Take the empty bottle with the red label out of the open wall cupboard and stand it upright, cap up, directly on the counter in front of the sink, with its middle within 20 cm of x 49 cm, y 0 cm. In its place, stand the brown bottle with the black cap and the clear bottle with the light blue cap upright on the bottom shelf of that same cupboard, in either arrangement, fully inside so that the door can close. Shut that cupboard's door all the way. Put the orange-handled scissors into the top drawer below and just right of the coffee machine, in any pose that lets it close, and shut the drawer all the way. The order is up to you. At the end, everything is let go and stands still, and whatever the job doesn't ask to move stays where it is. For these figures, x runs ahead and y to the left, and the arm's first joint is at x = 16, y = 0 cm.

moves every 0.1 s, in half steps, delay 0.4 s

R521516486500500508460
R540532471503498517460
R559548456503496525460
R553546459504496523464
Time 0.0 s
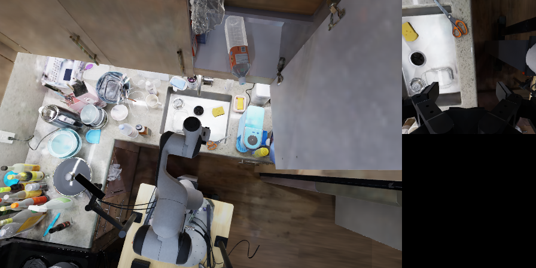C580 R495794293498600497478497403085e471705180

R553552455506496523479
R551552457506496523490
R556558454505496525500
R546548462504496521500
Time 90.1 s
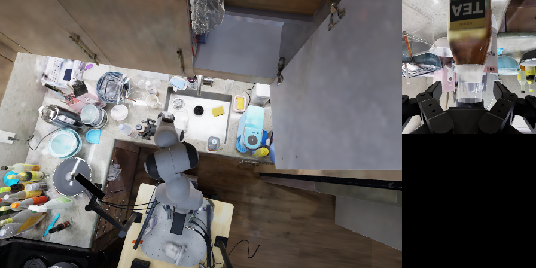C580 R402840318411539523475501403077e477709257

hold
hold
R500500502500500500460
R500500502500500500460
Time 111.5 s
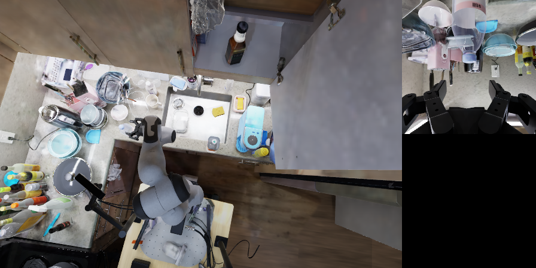C580 R392808313410536524475500403064e469698224

R447570522
R452560525
R463544523
R465536522
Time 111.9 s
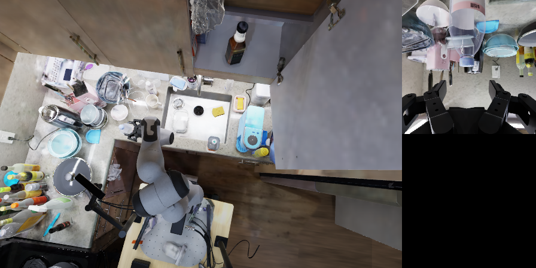C580 R387814312410536524474501403064e468699229

R468530520
R466526518
R466528516
R464528516
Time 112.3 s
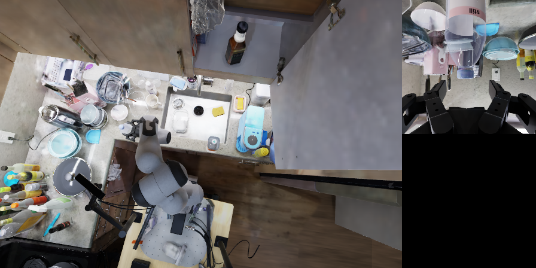C580 R383818313410536524475500403064e467701236

R466530516
R471530515
R475528514
R479524512
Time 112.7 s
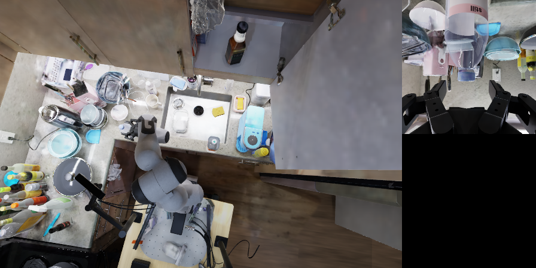C580 R381819314410536524475501403064e466702238

R483522513
R484520511
R486520511
R486520510
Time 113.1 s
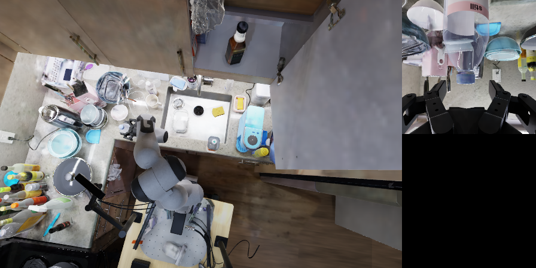C580 R379820315410537524475501403064e466702240

R490516508
R497512507
R501504504
R506498503
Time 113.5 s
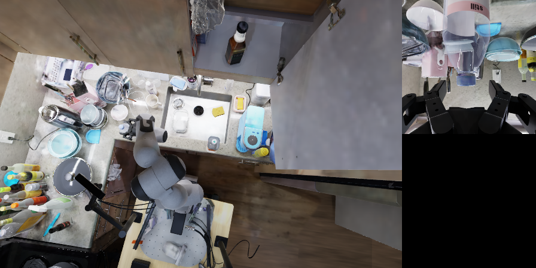C580 R378821315410537523475500403064e465703242

R506492501
R504492499
R503492496
R503492496
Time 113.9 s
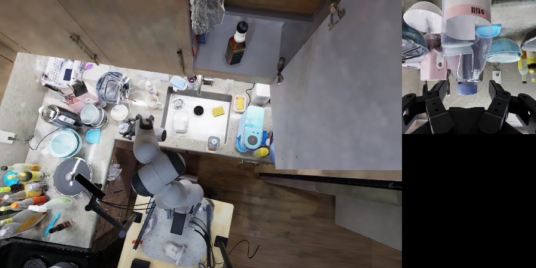C580 R377824316410537523475499403064e465704245

R503492496
R503492496
R503492496
R503492496
